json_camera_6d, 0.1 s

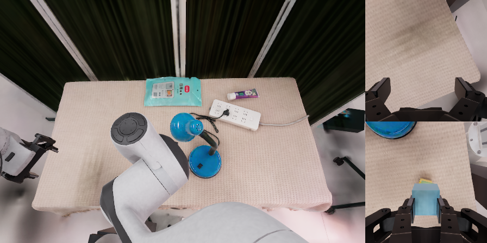R -98 141 656, 0 40 92, -23 89 -39, 26. L -442 132 629, 2 41 91, -47 81 -35, 83. Camera 840, -2 -40 -92
{"right": {"position": [-0.098, 0.141, 0.656], "rotation": [0.973, 0.212, -0.091, -0.231, 0.893, -0.387], "gripper": 0.026}, "left": {"position": [-0.442, 0.132, 0.629], "rotation": [0.882, 0.423, -0.206, -0.470, 0.810, -0.351], "gripper": 0.083}}

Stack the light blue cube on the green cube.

{"right": {"position": [-0.109, 0.142, 0.674], "rotation": [0.935, 0.318, -0.159, -0.355, 0.859, -0.369], "gripper": 0.000}, "left": {"position": [-0.443, 0.132, 0.629], "rotation": [0.883, 0.422, -0.205, -0.469, 0.810, -0.351], "gripper": 0.083}}
